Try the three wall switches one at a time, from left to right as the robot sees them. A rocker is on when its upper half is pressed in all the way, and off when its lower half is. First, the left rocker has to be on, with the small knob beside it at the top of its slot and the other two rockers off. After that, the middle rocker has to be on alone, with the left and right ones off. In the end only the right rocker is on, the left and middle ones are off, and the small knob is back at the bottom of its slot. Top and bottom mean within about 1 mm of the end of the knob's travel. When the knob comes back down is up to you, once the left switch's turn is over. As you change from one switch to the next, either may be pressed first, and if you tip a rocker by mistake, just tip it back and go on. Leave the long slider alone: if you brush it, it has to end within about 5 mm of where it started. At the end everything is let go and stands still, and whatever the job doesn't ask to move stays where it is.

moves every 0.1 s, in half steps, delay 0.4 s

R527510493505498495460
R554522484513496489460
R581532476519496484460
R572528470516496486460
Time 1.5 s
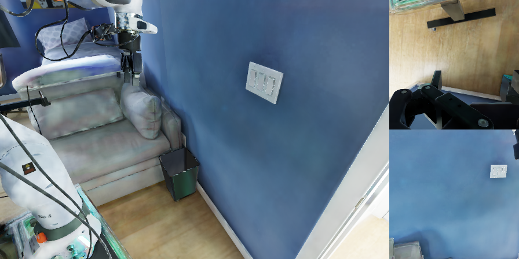C534 R439567414491596474442517580089e385502329

R576526465517494484460
R580524466518492480460
R588526466521492477460
R570520469518492480462
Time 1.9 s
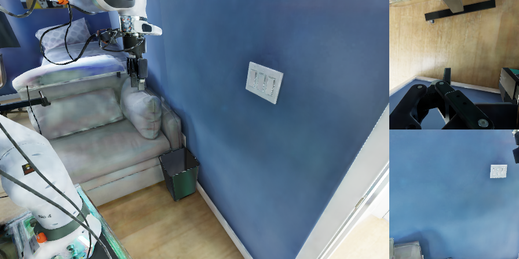C534 R446570414494597478442514580062e385502328

R575520468517494482471
R580520472518492480480
R591520471520492479490
R576518473515494481500
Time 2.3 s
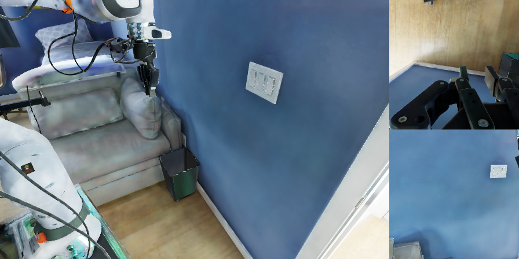C534 R457574411502599487442512580024e383502325

R577516475515494481500
R582512481518492480500
R592512481518492478500
R576510481515492481500
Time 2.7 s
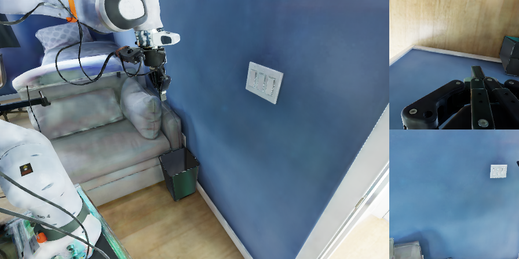C534 R469578409510599496441509580000e382503322

R579508482515494481500
R586506490516492479500
R597506493518492478500
R581508493513494483500
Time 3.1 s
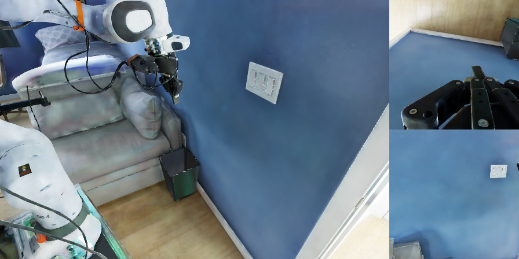C534 R481580408517598505440506580000e382503322

R585506498513494483500
R590502506515494481500
R600500513518492480500
R582500510514494485500
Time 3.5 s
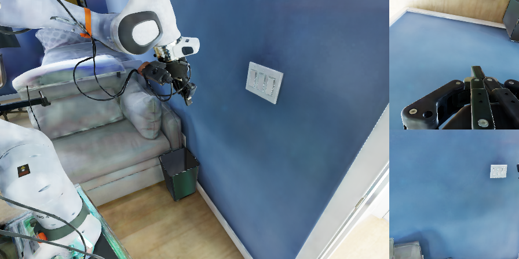C534 R492581407525596515438504579000e384503321

R581498516514494485500
R584490525517492484500
R594482534519492482500
R580484532516492486500
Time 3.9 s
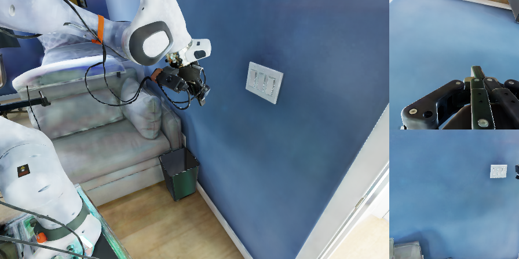C534 R505581408533592523437503578000e388502323

R583482537516492486500
R587478546517492484500
R594472552520492480500
R580476542515494483500
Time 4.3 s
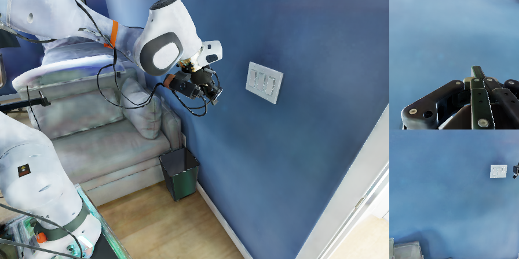C534 R516581410539587531436502577000e393501326

R581476545515494483500
R577476546513494483500
R571474544512494485500
R566478540509496488500
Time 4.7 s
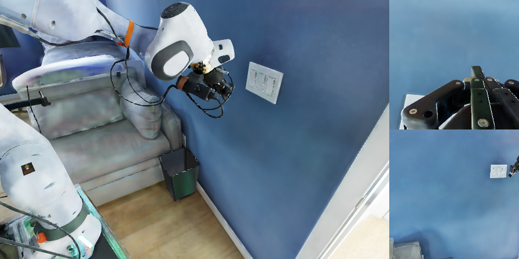C534 R526578415544580540434499575000e400501330

R559480535507496489500
R554480531505498491500
R541484524502498492500
R538486521500498494500
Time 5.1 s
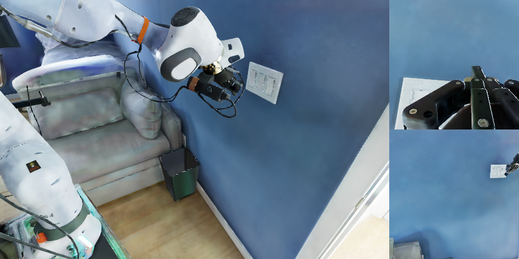C534 R535576420548574547432498574000e407501335

R533488517
R533488517
R525490513
R524490513
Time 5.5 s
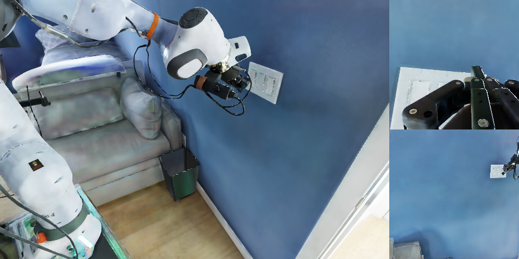C534 R540574424549572549432497573000e410502339

R524492513
R522492512
R520492512
R516494510
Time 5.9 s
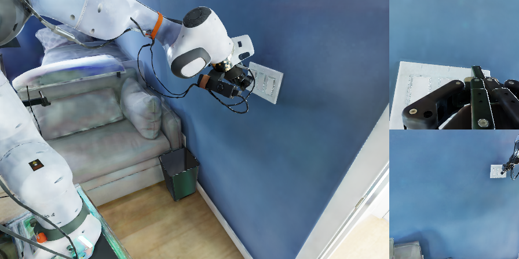C534 R543574425550572548432498573000e412502341

R512494509
R511494507
R511494507
R509492506
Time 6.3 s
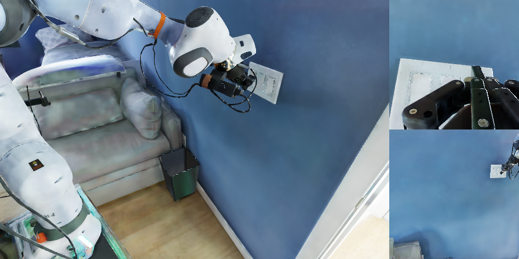C534 R545573426551571548432499573000e413502342

R507494506
R503496505
R501500502
hold
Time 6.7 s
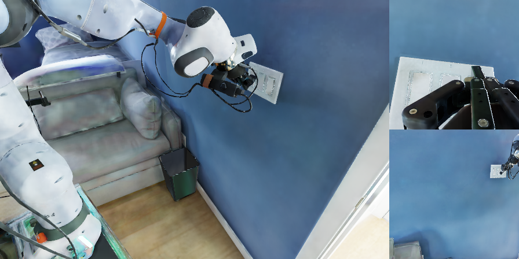C534 R546573427551571548432499573000e414503343

hold
hold
hold
hold
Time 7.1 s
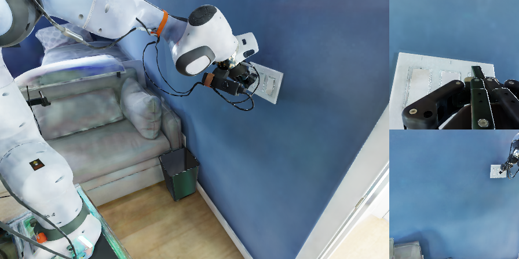C534 R547572428551571549431499572000e414503344

R501502502
R504506507
R504506507
R510508511
R511508513
R511506511
R513506512
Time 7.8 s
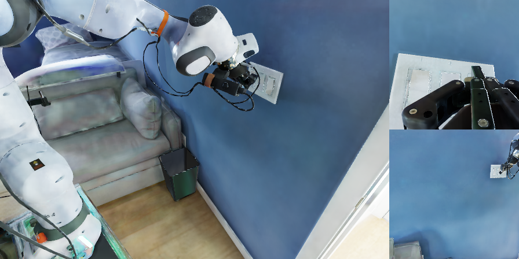C534 R547573428550571549431499572000e415503344

R515504512
R513502512
R513502512
R515502512
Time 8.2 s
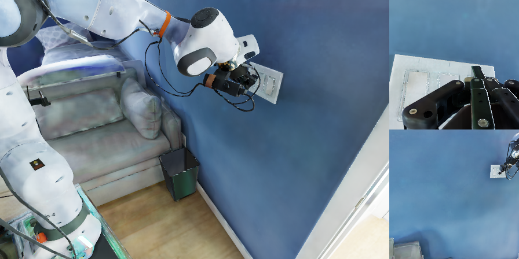C534 R548574429550571549431499572000e416503346

R514502510
R512500509
R511500507
R511500505
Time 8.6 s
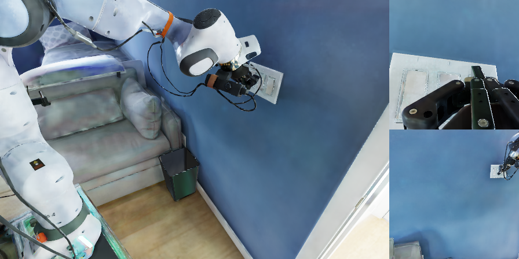C534 R549575431550571549431499572000e417504348

R511500505
R512500503
R514500504
R514500504
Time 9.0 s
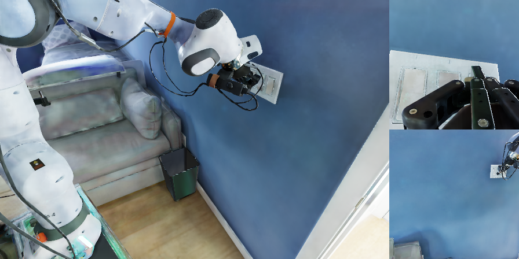C534 R551575432550571549431499572000e418505349

R514502502
R514502502
R515502500
R515502500
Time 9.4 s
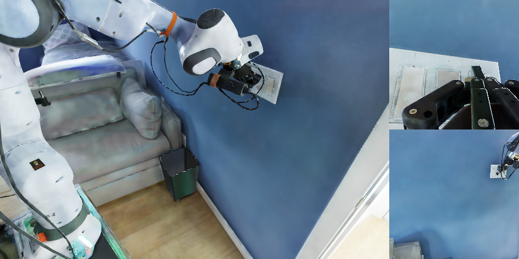C534 R552575433550571549431499572000e419505350

R515500500
R500500500
hold
hold
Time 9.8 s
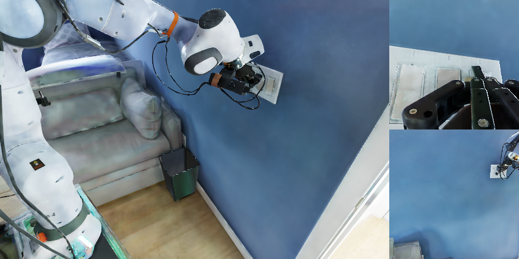C534 R553575434550571549431499572000e420505351

hold
R502498501
R504496501
R504490499
R504484499
R504478499
R504472499
R504466499
R504460499
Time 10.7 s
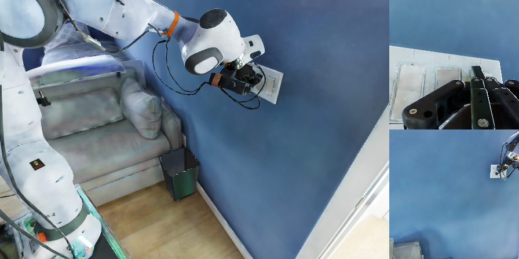C534 R553575434550571549431499572000e420506351

R504456501
R504454501
R504454501
R504454499
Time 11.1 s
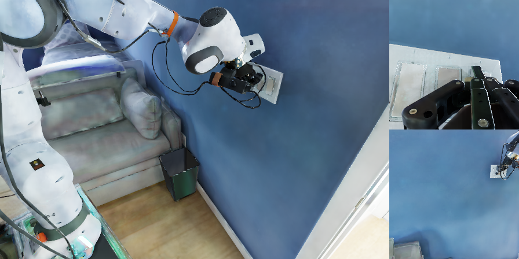C534 R553574434550572549430500572000e420505351

R504454499
R504454499
R476460487
R450464476
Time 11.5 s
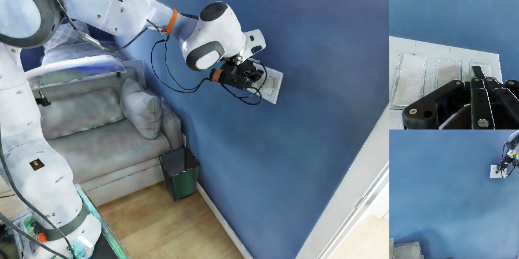C534 R553571434550572549430500572000e419505350

R454468496
R458474518
R475488522
R492500521
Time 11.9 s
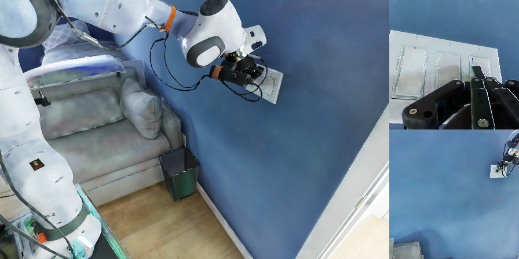C534 R552568433550572548430500572000e418505349

R504504509
R512502503
R515500504
R517498505
